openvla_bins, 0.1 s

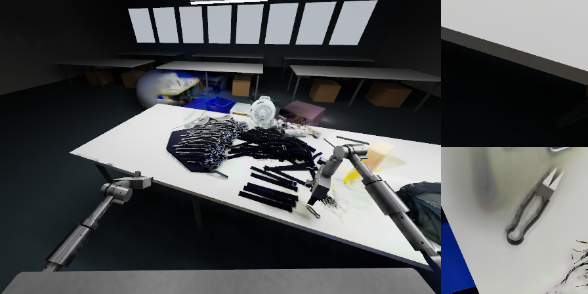R 470 255 770, -1 79 61, 55 -51 67, 78. L -449 192 889, 0 7 100, 100 0 0, 78. Base. Camera 801, 0 -79 -61

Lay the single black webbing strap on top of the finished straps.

128 128 128 128 128 128 255 128 128 128 128 128 128 255 132 128 129
